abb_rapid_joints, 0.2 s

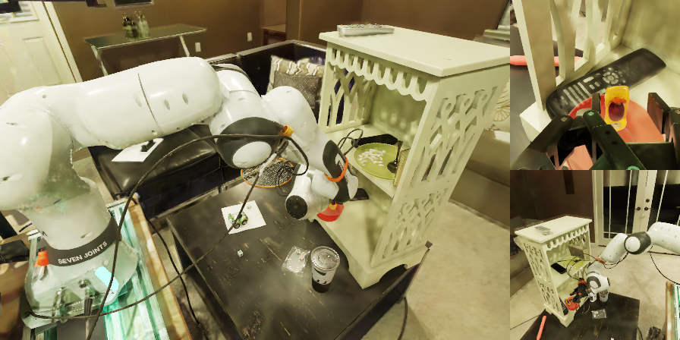R joints -16 78 20 -74 137 153 -5, 759 63 186, 79 35 -50, 46 -88 12, 46. Camera 114 -496 895, 40 71 -58, 86 -51 -4
MoveAbsJ [-15.9,78.5,19.8,-74.2,137.3,152.6,-5.1], vmax, fine, tool0;
g_MoveTo 45.8;

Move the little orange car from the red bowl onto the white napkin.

MoveAbsJ [-9.8,87.4,18.9,-58.0,137.3,158.8,-2.1], vmax, fine, tool0;
